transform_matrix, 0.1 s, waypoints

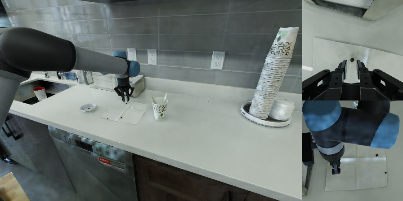R 745 55 40, 0 0 -100, 26 -97 0, 20. Camera 12 -457 488, 81 36 -47, 39 -92 -3
matrix: 0.966 0.260 0.001 0.745 0.260 -0.966 -0.003 0.055 0.000 0.004 -1.000 0.040; gripper: 0.020

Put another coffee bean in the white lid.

matrix: 0.965 0.261 -0.003 0.750 0.261 -0.965 -0.001 0.055 -0.003 0.000 -1.000 0.020
